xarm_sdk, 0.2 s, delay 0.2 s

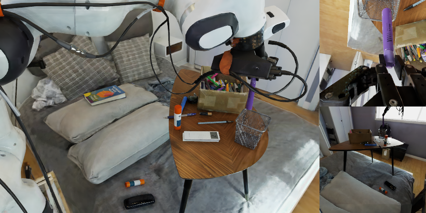R 708 -208 259, 56 6 -82, -29 95 -13, 16. Camera 131 -523 575, 47 66 -58, 81 -59 -2
arm.set_servo_cartesian([708.2, -208.2, 259.5, -171.1, 33.4, -158.3])
arm.set_gripper_position(162)

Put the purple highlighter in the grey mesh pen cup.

arm.set_servo_cartesian([731.0, -210.7, 258.7, -171.1, 30.6, -159.8])
arm.set_gripper_position(3)
